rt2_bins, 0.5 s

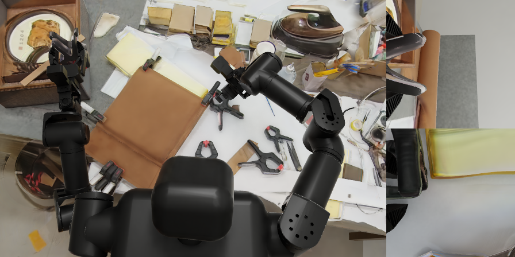R 557 -108 17, 22 27 -94, 77 -63 0, 36. L 604 445 256, 98 19 3, 19 -98 0, 67. Camera -37 5 1167, 36 0 -93, 4 -100 1

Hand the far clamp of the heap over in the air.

0 128 129 125 128 128 128 255 131 129 126 128 127 128 34
